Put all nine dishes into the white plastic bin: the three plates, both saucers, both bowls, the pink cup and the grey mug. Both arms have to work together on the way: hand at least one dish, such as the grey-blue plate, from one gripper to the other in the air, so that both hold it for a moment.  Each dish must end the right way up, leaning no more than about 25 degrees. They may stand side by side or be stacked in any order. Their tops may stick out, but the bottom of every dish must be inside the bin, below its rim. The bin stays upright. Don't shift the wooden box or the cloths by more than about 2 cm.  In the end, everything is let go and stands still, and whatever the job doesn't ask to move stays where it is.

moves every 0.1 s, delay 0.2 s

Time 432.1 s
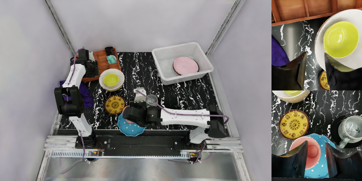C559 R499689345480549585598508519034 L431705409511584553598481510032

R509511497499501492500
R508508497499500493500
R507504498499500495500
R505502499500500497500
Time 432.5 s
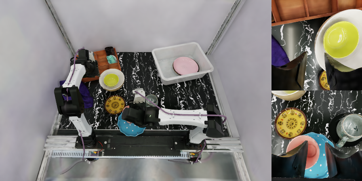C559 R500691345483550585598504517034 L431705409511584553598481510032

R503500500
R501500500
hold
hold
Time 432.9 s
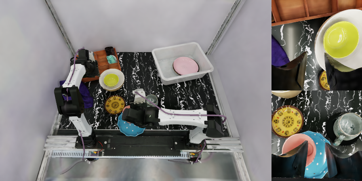C559 R502692344485551585598501517034 L431705409511584553598481510032

R497512501
R494524502
R493530502
R494534501
R494530501
R494526501
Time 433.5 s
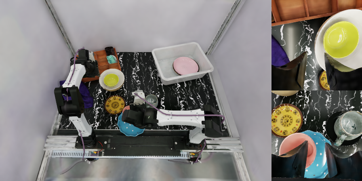C559 R501697345485551585599500517034 L431705409511584553598481510032

R494523500
R494523500
R496516500500500502495
R497511500500500502495
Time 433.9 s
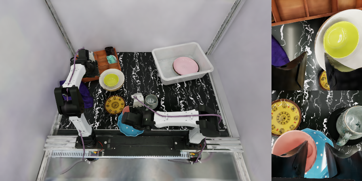C559 R500704345485551585599500517034 L431705409511584553598481510032

R498506500500500502495
R499506500
R500506500
R500506500
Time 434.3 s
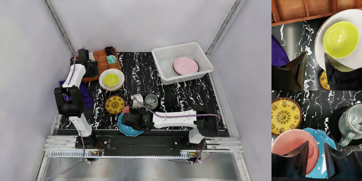C559 R500706345485551585598500517029 L431705409511584553598481510032

R500505500500500500471
R499503500500500501471
R499502500500500500482
R503505500499500498492
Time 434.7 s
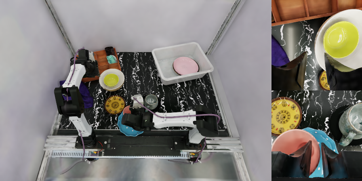C559 R499706345484550585598503517009 L431705409511584553598481510032

R504505500499500497492
R504505500499500497493
R504505500499500497493
R504505500499500497493
R504505500499500497493
R504504499499499497493
R503503499499499497493
R503501499499499497493
R504484500499499497493
R504468501499499497493
R506447512
R506429523
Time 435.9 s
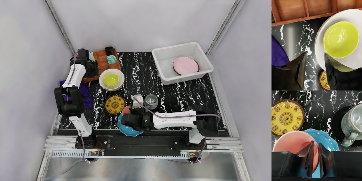C559 R499706345484550585599502517008 L431705409511584553598481510032

R506419534500500505493
R505432526501499507493
R506432524501498507493
R511436527501496507493
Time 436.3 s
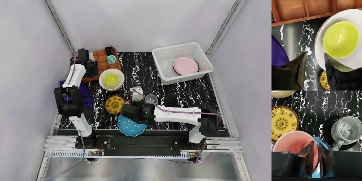C559 R502692353490553584599496514008 L431705409511584553598481510032

R516432537501496507493
R522437543502497509493
R525443539503496509493
R520449532504495509493
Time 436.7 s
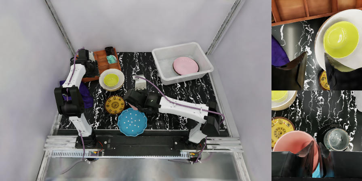C559 R507683361492555583599494514008 L431705409511584553598481510032

R517452531505494510493
R516452533506494511493
R516451534507495513493
R517450536509495514493
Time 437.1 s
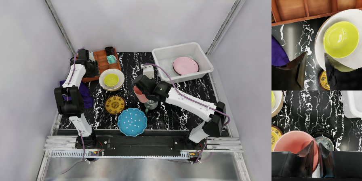C559 R518680372495559580599491513008 L431705409511584553598481510032

R516448537510495514493
R515448537511495514493
R516449538512496514493
R515449539513496514493
